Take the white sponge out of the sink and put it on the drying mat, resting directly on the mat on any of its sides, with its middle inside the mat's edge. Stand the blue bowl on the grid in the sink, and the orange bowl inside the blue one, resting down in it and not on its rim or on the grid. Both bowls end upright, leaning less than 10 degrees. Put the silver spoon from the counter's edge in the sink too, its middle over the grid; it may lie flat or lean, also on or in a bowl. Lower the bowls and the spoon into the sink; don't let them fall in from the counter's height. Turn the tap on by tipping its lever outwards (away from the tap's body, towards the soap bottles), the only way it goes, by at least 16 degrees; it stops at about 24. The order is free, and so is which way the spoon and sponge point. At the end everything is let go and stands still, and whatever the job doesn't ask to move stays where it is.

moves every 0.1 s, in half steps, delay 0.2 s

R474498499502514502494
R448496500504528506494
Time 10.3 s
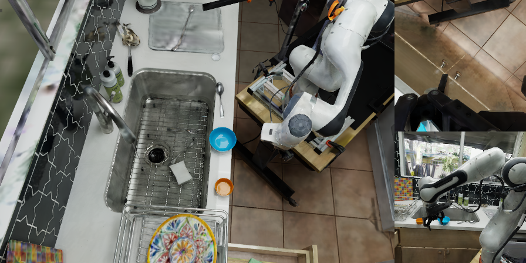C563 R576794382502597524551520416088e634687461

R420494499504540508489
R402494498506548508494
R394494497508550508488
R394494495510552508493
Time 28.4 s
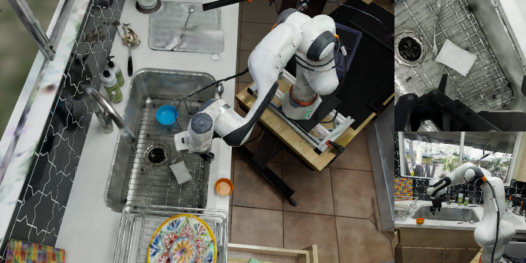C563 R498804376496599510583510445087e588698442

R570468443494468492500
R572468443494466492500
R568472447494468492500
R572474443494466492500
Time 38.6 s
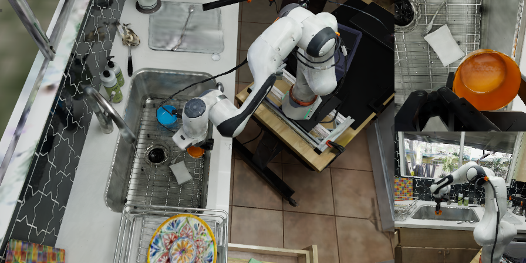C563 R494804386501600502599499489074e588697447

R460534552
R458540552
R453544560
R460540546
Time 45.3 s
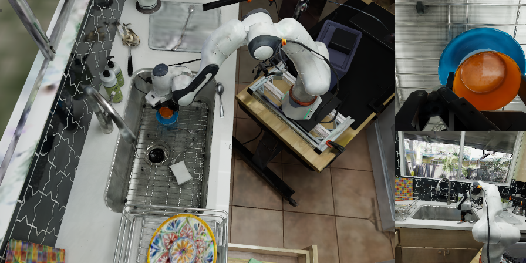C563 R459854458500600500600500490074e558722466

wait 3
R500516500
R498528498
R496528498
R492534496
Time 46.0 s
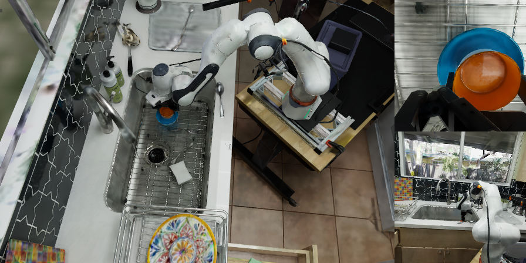C563 R460855459501600500600499490074e558722466

R490538496
R486540497
R484534499
R480532499
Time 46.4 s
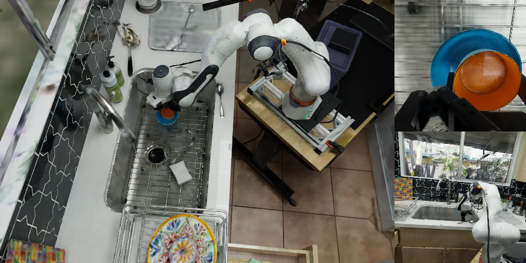C563 R461858458502600500599498490074e557723466

R478532499
R476534497
R476536497
R474532497
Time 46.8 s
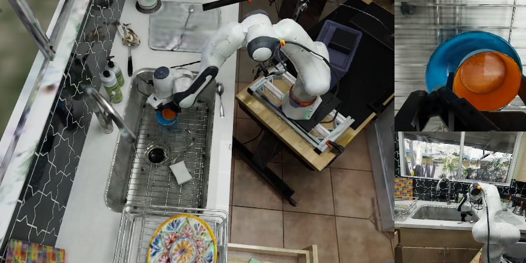C563 R462860459503600500599497490074e556724466

R474526497
R474522497
R472518497
R472516499
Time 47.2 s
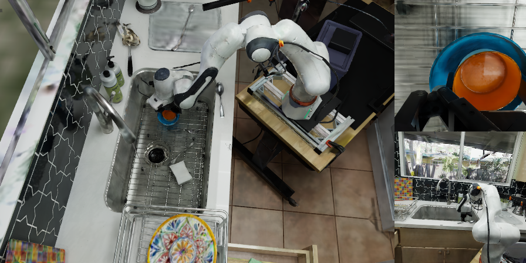C563 R462861458503600500599497490074e556725466

R472516499
R476516499
R484514499
R490508498
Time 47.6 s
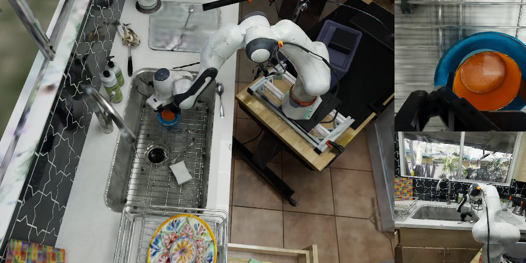C563 R460862458501600500599499490074e555726466

R496502500
hold
R502494500
R502496500
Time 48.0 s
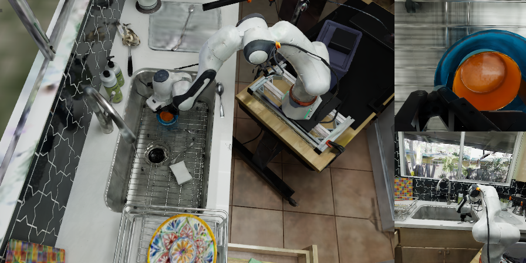C563 R458864458500600500599500490074e554728466

R504496500
R504496500
R504496500
R504496500
R504496500
R504496500
R504496500
R504496500
R504496500
R506498500
R506498500
R506498500
R506500500
R506500500500500498514
R506500500
R504500500
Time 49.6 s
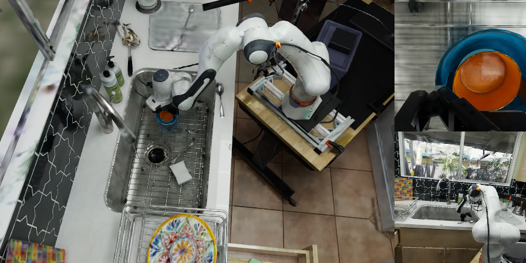C563 R458863458500600500599500490074e554728466

R504500500500500498496
R504502500
R504508500500500498493
R502508500
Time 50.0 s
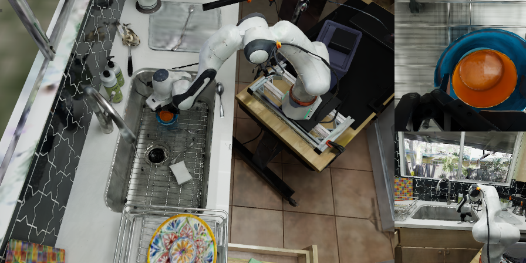C563 R458862458500600500599500490076e554727466

R498506500
R494502500
R494502500
R494502500
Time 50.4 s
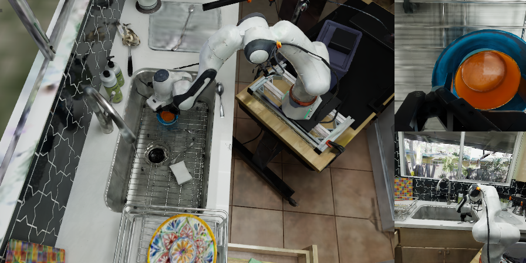C563 R460863458501600500599499490077e555727466

R494502500
R494502500
R494502500
R494502500
R494470500
R494438500
R499404478500498500500
R510378456
R523400429498490498510
R532434413498482498510
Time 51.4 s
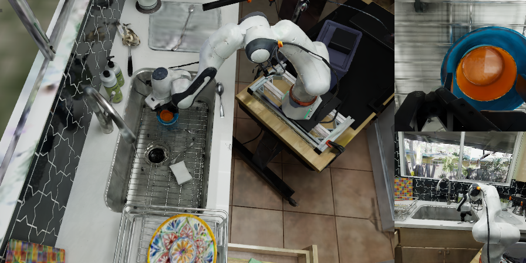C563 R457853455500600500600500491078e557724465

R542474406498478498508
R541496428498480496500
R539504432498478496500
R535502430498476498500
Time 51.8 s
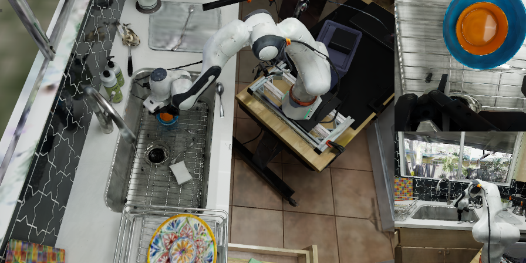C563 R459848442500600498600500498088e559720462

R533500421498472500500
R527500435498476500500
R525500431498476500500
R525502427496474500500
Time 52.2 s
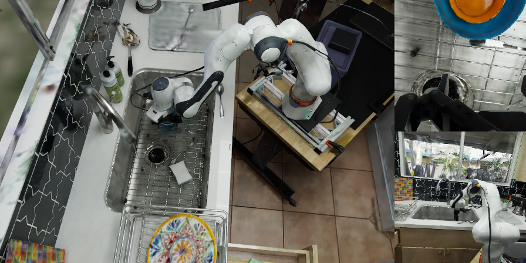C563 R463849430502600497600498509087e559720459

R526504417496472500500
R521506433496476500500
R521508431496476500500
R521508427496474500500
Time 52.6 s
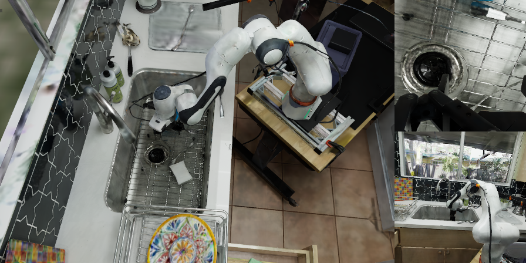C563 R466849418503600496598498519087e559720456

R520510415496472500500
R513508431496476502500
R511508425496476502500
R509508422496474502500
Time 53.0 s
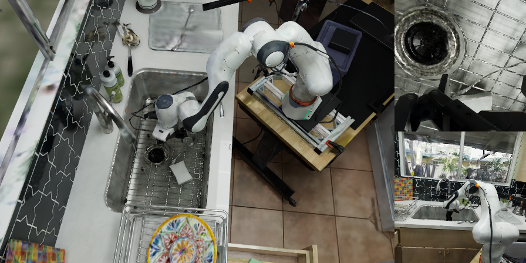C563 R470850407504600494596498529087e559721453

R510510411494472502500
R507510428496476500500
R511518429496482500500
R513522435498488500500
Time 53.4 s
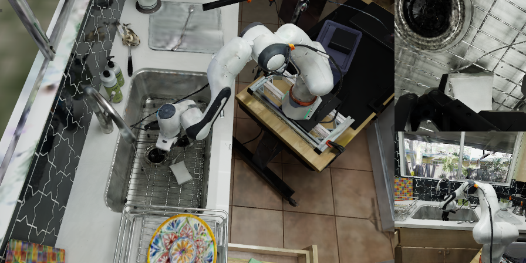C563 R472851397504600493593499538087e558723450

R515524437498490500500
R516524441498492502500
R508518454498494502500
R506516462
